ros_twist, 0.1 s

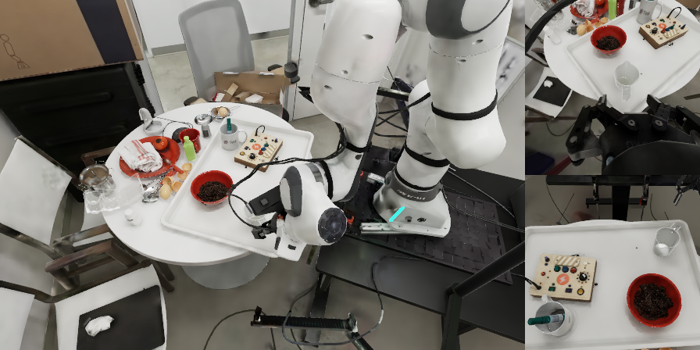R 363 195 139, 51 -34 -79, -57 -82 -2, 87. Camera 217 620 879, 23 -61 -75, -93 -36 0

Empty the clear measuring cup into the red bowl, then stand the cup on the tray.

twist: {linear: {x: -0.005, y: 0.000, z: 0.044}, angular: {x: 0.00, y: 0.00, z: 0.00}}
gripper: {position: 0.087}
